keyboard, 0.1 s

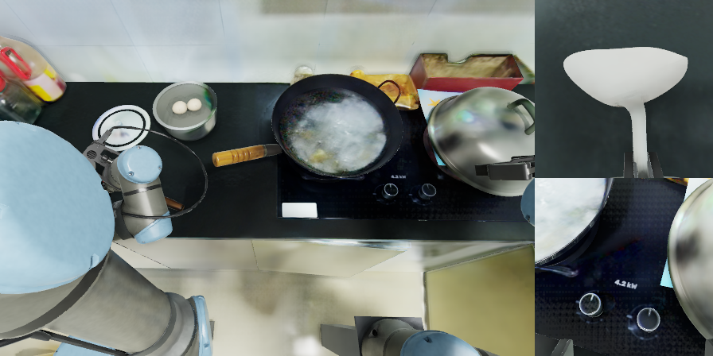R 456 483 268, -20 86 46, 96 9 26, 87. L -449 683 336, -66 71 25, 36 0 93, 9. Camera 741, -1 89 45, 100 1 0

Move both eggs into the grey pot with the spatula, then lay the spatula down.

L> f5 x9
